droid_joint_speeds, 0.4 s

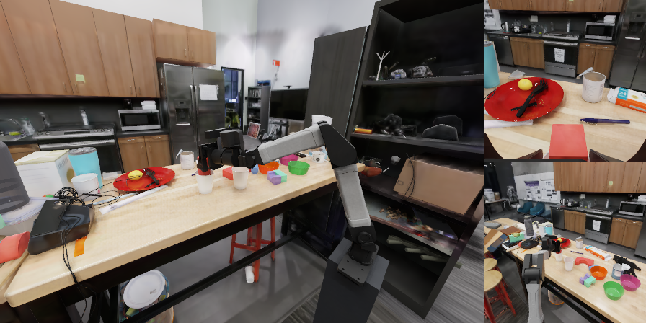R joints 29 113 88 16 23 3, 549 232 125, 99 10 -14, 10 -99 2, 55. Camera -53 586 389, 68 -64 -34, -68 -73 2

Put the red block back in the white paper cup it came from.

[0.01, 0.00, 0.00, 0.00, 0.01, 0.00, 0.27]
